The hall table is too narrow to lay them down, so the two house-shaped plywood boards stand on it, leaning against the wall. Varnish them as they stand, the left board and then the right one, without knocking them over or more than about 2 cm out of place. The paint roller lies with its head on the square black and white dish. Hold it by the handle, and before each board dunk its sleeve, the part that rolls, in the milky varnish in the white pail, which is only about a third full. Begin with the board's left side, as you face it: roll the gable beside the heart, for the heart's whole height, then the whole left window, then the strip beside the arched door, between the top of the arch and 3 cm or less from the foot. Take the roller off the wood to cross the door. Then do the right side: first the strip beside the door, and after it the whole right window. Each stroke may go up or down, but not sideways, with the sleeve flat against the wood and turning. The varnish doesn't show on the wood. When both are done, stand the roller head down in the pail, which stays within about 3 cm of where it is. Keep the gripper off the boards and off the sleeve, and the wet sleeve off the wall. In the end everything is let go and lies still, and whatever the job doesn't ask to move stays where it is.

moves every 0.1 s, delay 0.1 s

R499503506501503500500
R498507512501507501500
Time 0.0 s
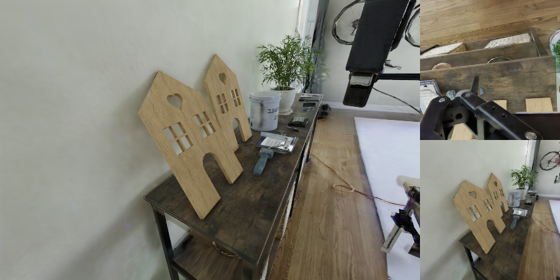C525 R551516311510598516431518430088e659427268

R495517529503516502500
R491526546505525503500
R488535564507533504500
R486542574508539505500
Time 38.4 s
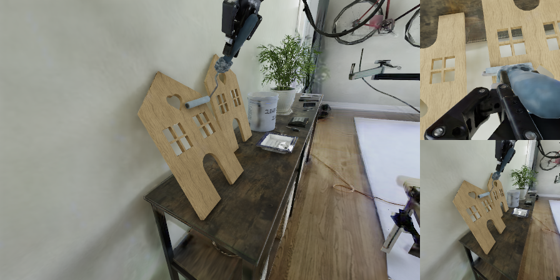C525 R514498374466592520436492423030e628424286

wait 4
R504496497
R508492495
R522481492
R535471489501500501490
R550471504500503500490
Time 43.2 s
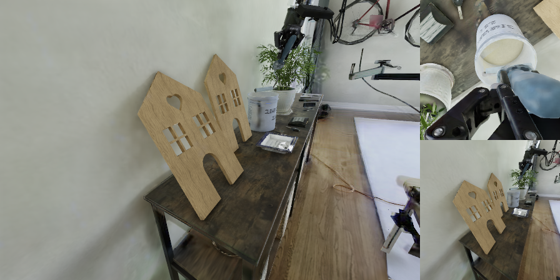C525 R580505460486596522405493469030e630438332

R488548527494500496490
R489548529495500497490
R490547530496500497490
R491546529497500497490
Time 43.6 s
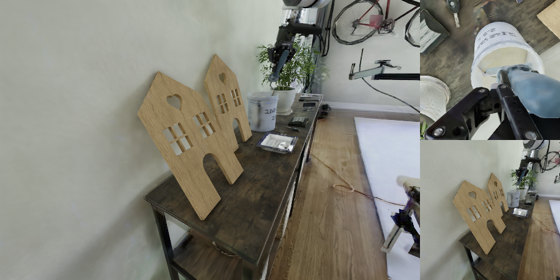C525 R577519465489598515405494469030e628446342

R491547526497500497490
R491547524497500497490
R493546520497500498490
R494544517498500498490
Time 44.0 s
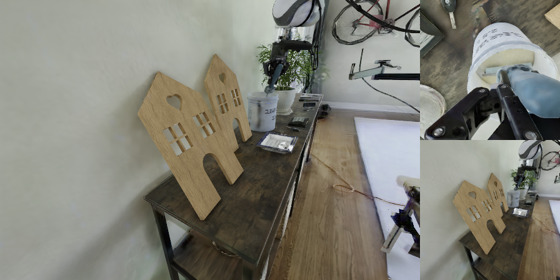C525 R575533470490599511405494470030e625455350

R496534514
R497525511
R498513509
R498506508
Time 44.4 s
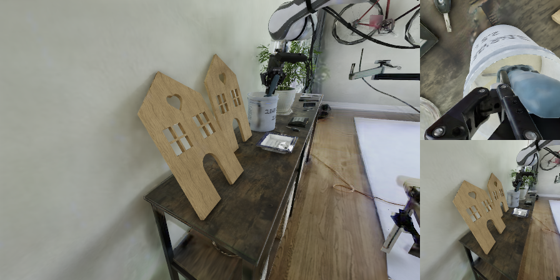C525 R574543472491599508405493470030e623462355

R499495507
R499488505503500498490
R501471501504500499490
R503455495504500499490
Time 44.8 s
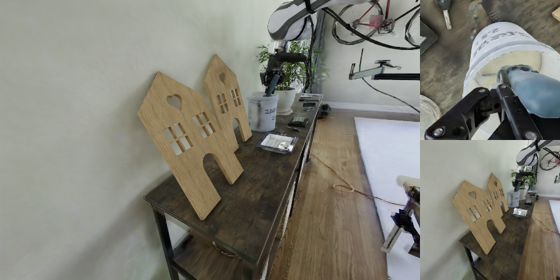C525 R574542473490599509405493470030e623462355

R507435485505499500490
R510422475506499501490
R514417466508499502490
R516418460508500504490
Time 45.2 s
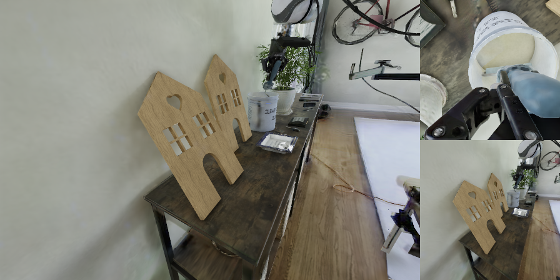C525 R575523473490598516405495470030e625455349

R514422454509498505490
R511426453511497506490
R498440442510491506490
R486453432508486505490
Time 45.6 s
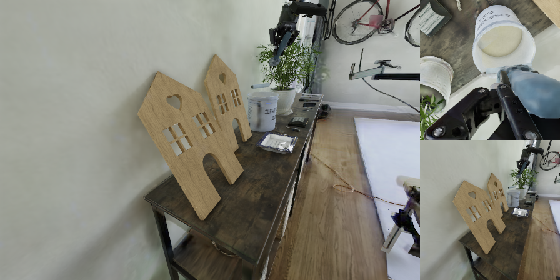C525 R577497464485596525405494469030e628440334

R474469422506482505490
R468480419505479504490
R465486418505478504490
R465489420506478504490
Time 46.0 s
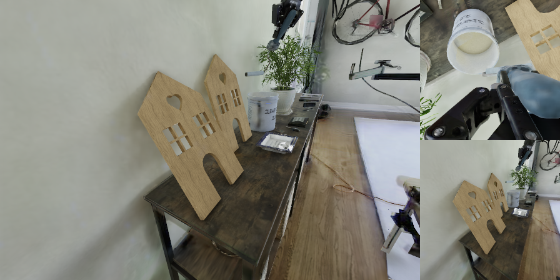C525 R567484443476594526412491453030e631429316

R464488422507478504490
R463488423508478504490
R459489430508479505490
R455491437508480505490
